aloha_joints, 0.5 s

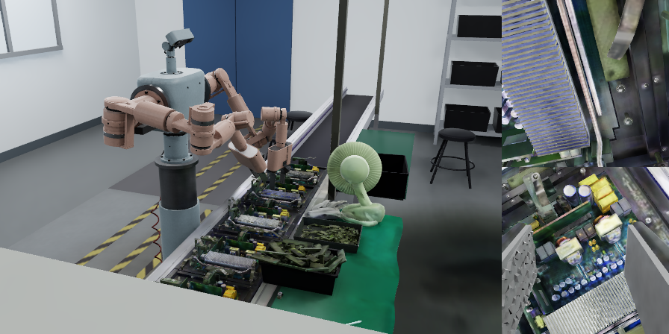R joints -8 79 4 -101 70 60 34, 374 6 203, 21 54 -81, 87 -49 -10, 39. L joints -121 -91 140 -107 -32 127 -51, 377 232 86, -6 1 -100, -25 -97 1, 80. Camera 946 -1677 893, -32 88 -34, 94 34 0
[-2.105, -1.580, 2.451, -1.875, -0.561, 2.214, -0.896, 0.98, -0.136, 1.379, 0.068, -1.755, 1.214, 1.053, 0.587, 0.48]

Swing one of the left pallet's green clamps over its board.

[-2.117, -1.495, 2.429, -1.854, -0.737, 2.211, -0.488, 1.00, -0.136, 1.379, 0.068, -1.755, 1.214, 1.053, 0.587, 0.49]
